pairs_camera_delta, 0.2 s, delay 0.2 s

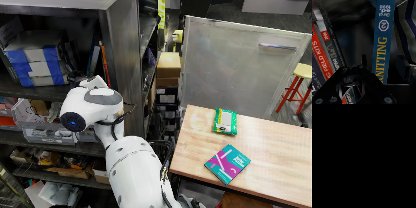R -274 -130 831, -14 -52 84, -93 -22 -29, 52. Camera 1052, 0 -75 -66

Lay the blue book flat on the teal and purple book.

position x=-6 y=-7 z=+6 rotation rx=-0.1 ry=-0.3 rz=-0.1
